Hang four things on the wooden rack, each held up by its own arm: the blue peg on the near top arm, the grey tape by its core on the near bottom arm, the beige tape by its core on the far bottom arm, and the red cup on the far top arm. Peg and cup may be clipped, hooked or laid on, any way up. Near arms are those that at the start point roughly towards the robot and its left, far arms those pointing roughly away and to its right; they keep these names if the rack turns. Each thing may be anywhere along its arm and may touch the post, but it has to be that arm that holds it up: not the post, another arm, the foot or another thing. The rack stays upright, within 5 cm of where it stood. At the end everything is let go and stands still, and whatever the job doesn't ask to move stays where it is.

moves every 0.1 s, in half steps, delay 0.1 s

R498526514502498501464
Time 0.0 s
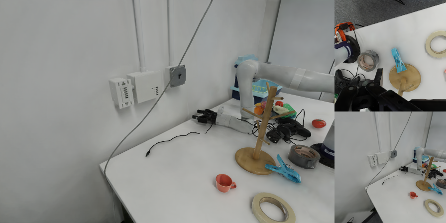C526 R604537326519597513410523462088e661443224

R498554527506494502464
R496576537507492503466
R501592546509490504476
R504596549511486504486
R506592550513486505500
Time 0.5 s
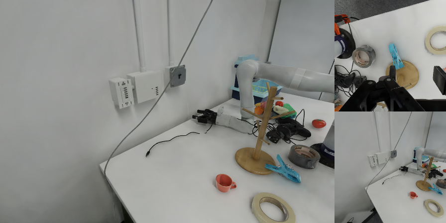C526 R602547330516597517411522459053e659443228

R507590548515482506500
R507590546515480506500
R509588542514480508500
R513590542513478510500
R517590543513478512500
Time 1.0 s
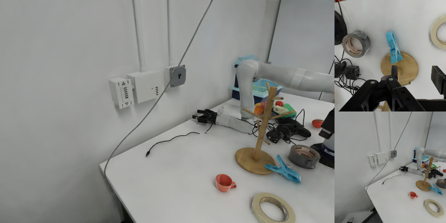C526 R602564338509596527415522452051e654442237

R520588542511478511500
R523588546509476515500
R524588548507474516500
R525586549507474516500
R527588552506474517500
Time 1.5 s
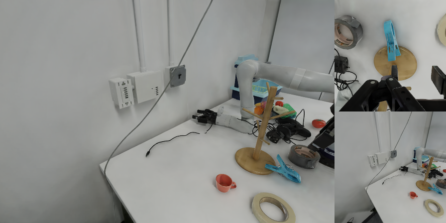C526 R605580345497594533420518442051e650444251

R525588551505474519500
R523588550505474519500
R520588551504476523500
R514586555504476523500
R508580559504478523500
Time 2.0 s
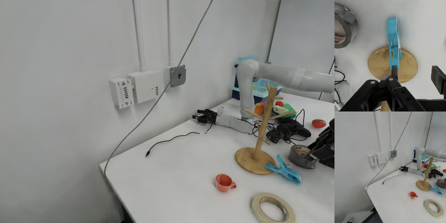C526 R610595352481592534428511431051e652451272

R501562552503482519500
R494554547503484519500
R488544540502486516500
R488538536503488514500
R490532535504490512500
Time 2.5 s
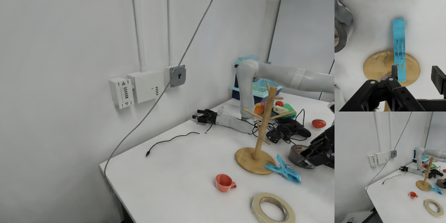C526 R613607358469590532434504425051e663462289

R492526531504490510500
R491522527505490509500
R493518523503492508500
R495516522503492508500
R495514522503494508500
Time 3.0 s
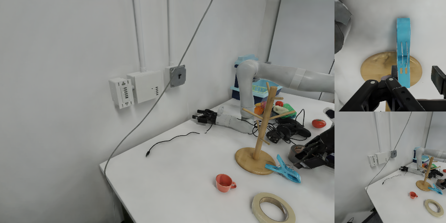C526 R612612361463588530437501422051e668469295

R498514521504494506500
R499508519505494504500
R496504516503496503500
R495498513
R496496511
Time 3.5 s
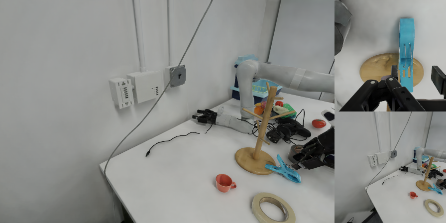C526 R612615363461587530438499421051e672473298

R499496508
R499496508
R501496507
R500498504
hold
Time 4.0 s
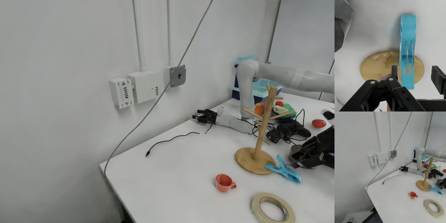C526 R612614364460586531439500421051e672473298

hold
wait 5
R493520508
R485536516500498500500
R483538515
R482546519
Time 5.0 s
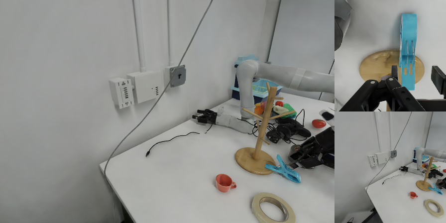C526 R611615364459586530440499420051e673475299

R484546519
R485542520
R487536521
R488532519
R491528518
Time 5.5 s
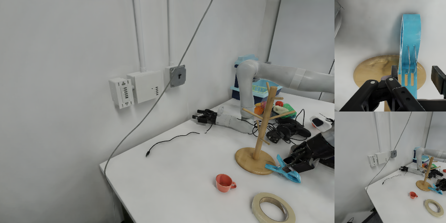C526 R607622366459586529441499419051e670481304

R493524517
R497518514
R497518512
R497518512
R498516510
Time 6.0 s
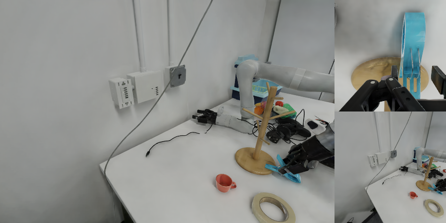C526 R606625368458586529441499419051e669484306

R499514508
R501510509
R503506508
R503504508
R504504506
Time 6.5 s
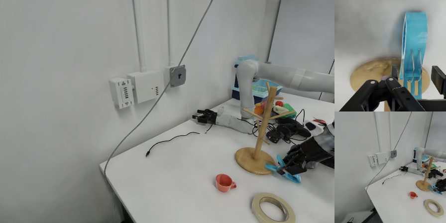C526 R605627368458586529441499419051e668485307

R503504503
R501502503501500498460
R500500500501500498460
R502500501500500500460
R502500501500500500462
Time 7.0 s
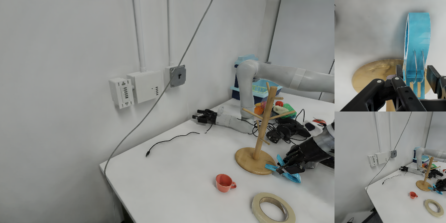C526 R605627369459586530440500420034e666485307

R503498499500500500472
R503498499500500500477
R501498498500500500477
R501498498500500500477
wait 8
R501474498
R501448498501498498490
R499412487500492485490
R497386469499486471490
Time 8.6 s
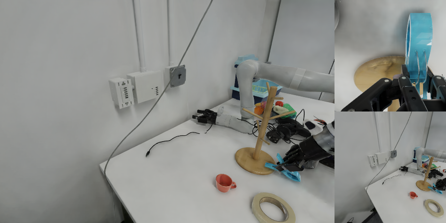C526 R605625370459586531440501420024e665483305

R499370450496480457490
R500362435495478448490
R502360425495480444490
R509362419493482443490
R511360418489486446490
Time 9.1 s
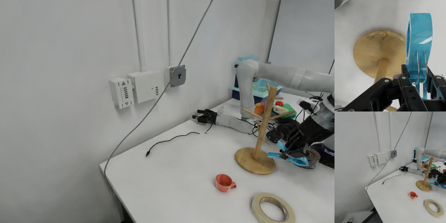C526 R601604365476593526453512412024e660463289

R513356419484486448490
R510354426479486457490
R505354435474488464490
R489352452468490477490
R471350471464490488490
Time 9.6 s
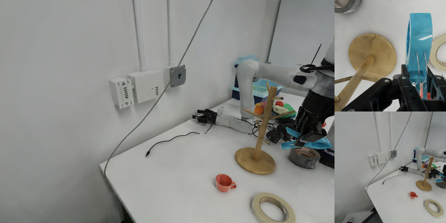C526 R598580351499599513464511407024e653448265

R447358498458492502490
R431368517454492512490
R420400539455494521490
R415430550455496525490
R416458554457496526490
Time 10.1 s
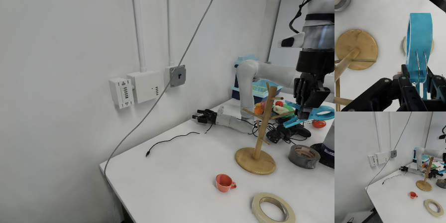C526 R589555350500600492469492405024e650447262

R437480544466498521490
R451492547472498515490
R463496548478500511490
R470494548484498507490
R476492549488500504490
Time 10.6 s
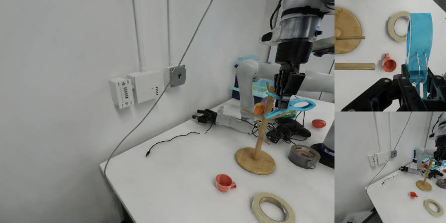C526 R578552356488596475473472408024e655455279

R483494543490500503490
R489494539491500501490
R494494536492502499490
R497496535494502498490
R497496535494502498490
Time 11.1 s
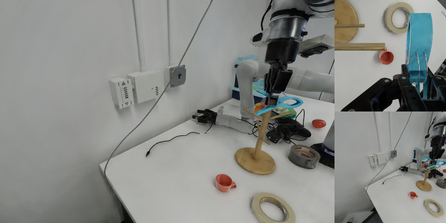C526 R574552360485594470476467409024e654461287

R499496534494502498490
R503496529495502496490
R507498525495502496490
R511498522498502495490
R512498518498504495490
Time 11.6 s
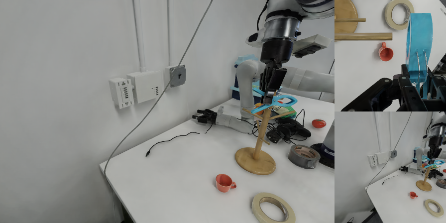C526 R572552363484593468477464409024e654464291

R513498516499504493490
R513496516499504493490
R511498515
R506498511
R502500505
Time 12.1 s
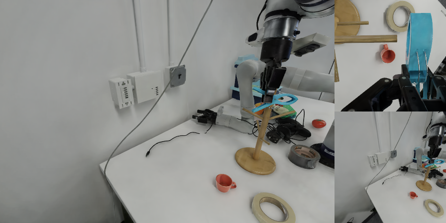C526 R573551364485593467475465410024e654465292

hold
hold
hold
hold
hold
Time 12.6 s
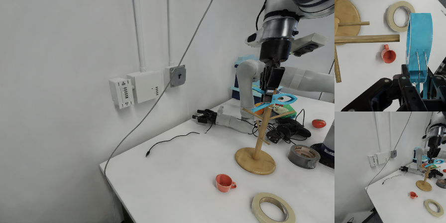C526 R573552365486593467474464410024e653466293

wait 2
R503496499
R504494500
R506494502
R507496505
R507498509
R506502511
R506504513
R504506512
R501508513
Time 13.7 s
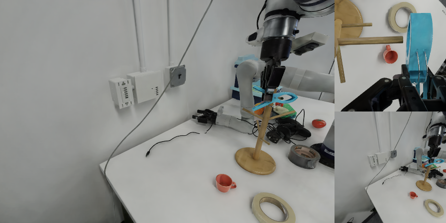C526 R574551366486594468473465410024e653466293

R500510515
R500510517
R499510519
R499510519
R498508516
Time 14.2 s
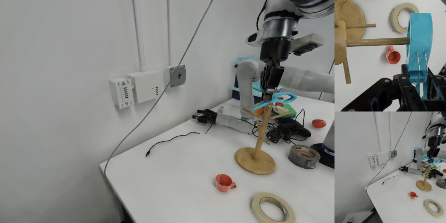C526 R575552368486594468473465410024e653467294

R497508512
R497506507
R496504505
R496504505
R497504503
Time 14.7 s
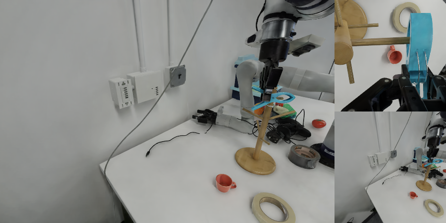C526 R575553370486594468473465410024e653469295

R499504504
R499504502
hold
hold
hold
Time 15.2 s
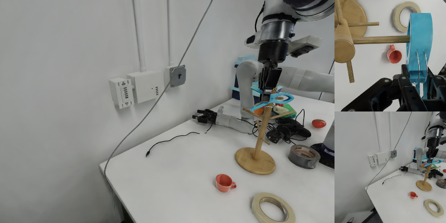C526 R575553370486593467474464410024e653470296

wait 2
R501502507
R505504515
R506508524
R506512528
R503512525
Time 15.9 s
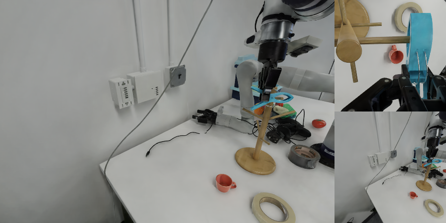C526 R576554372486594467474465410024e652471297

R501512524
R498510521
R498508521
R498506516
R498506516
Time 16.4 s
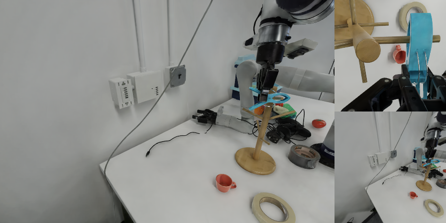C526 R577555376486593467474465410024e652474299

R498506516
R499504513
R498504510
R498502506500500500527
R499500504500500500527
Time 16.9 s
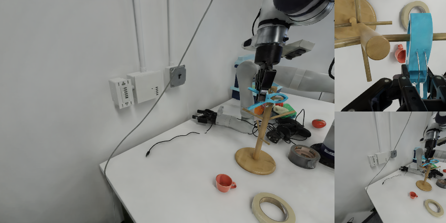C526 R576556378486593467474464410024e651476301

R499500502500500500527
R499500502500500500518
R501502503500500500509
hold
hold
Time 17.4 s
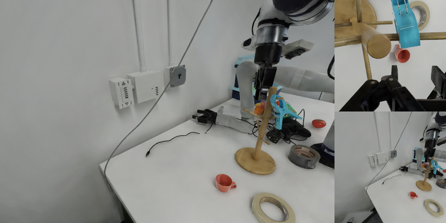C526 R576556378486593467474465410051e651476301

hold
hold
hold
hold
hold
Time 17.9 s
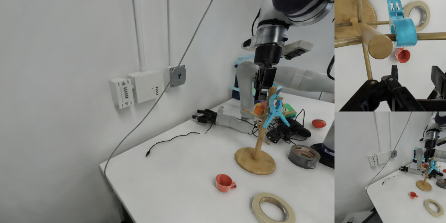C526 R576556378486593467474464410051e651476301

hold
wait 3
R502482505
R506464511
R508446518
R508438523
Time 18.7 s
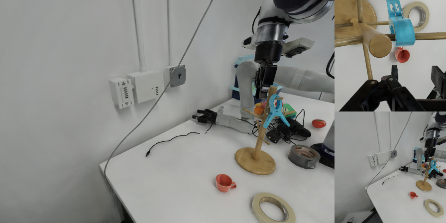C526 R577554379486593467474464410051e650476301

R505426515501504496500
R500418506502506490500
R490442472505510483500
R479468444506514474500
R478490422507514473500
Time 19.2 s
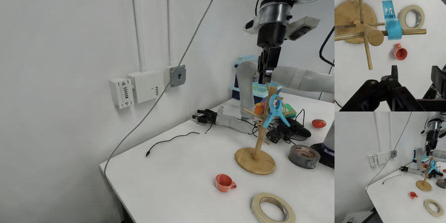C526 R577541380489594468472466410051e647476300

R484520412506516468500
R492544413509518467500
R496562419512520466500
R504552441510516474500
R506558442510516474500
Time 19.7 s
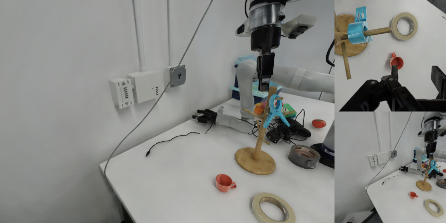C526 R571545366503595470461473412051e643470294

R505562444512520475500
R501570438513522473500
R503556449511518478500
R502558447511518478500
R504562448509522478500
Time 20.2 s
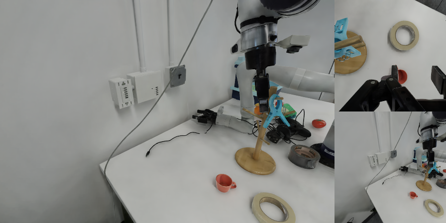C526 R569556357514595471451482415051e640468291

R504572441509524478500
R504556452507520481500
R504562452507520483500
R502568451505522483500
R502580447503526482500
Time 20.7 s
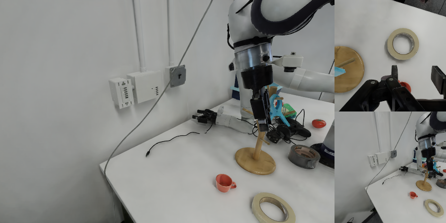C526 R568566348523593471440490420051e636468291

R500566457503520486500
R498574456501522487500
R499578454501524487500
R499588448499528487500
R498572458499522491500
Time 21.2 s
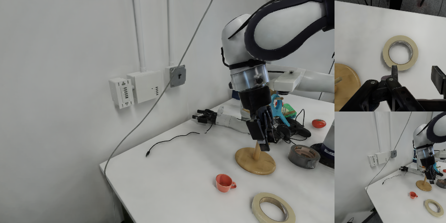C526 R568577341529590467431495428051e633471292

R496574455497524490500
R496576451495526491500
R496584445493528491500
R493568452494524493500
R492572449491524494500
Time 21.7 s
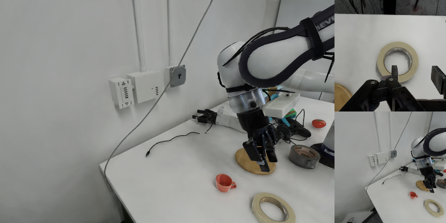C526 R569591335532586461423499436051e631476295

R489576446491526494500
R488580444490528494500
R490568451491524494500
R489562457493520497500
R488552465496518499500
